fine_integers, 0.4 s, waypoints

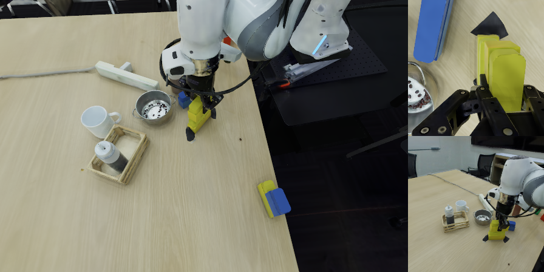R 479 235 100, 1 2 -100, -68 73 1, 32. Camera 548 592 621, -10 -44 -89, -98 21 1
47941,23483,10031,-11447,29097,307,3175

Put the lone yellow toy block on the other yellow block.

48500,23394,8306,-11436,29242,18,5
